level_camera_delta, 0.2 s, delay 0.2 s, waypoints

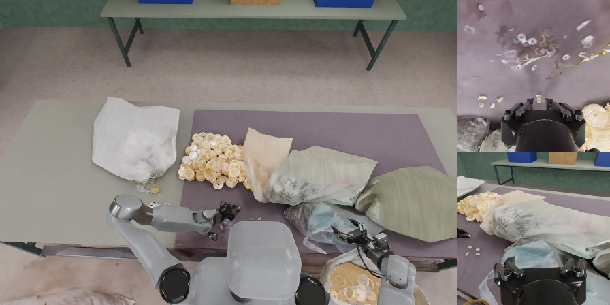R 484 1125 362, -28 60 75, 93 0 36, 88. L 38 1334 512, 57 67 48, -64 -1 77, 23. Camera 1350, -1 84 55, 100 1 0

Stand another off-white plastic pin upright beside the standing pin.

L459479483476487505499
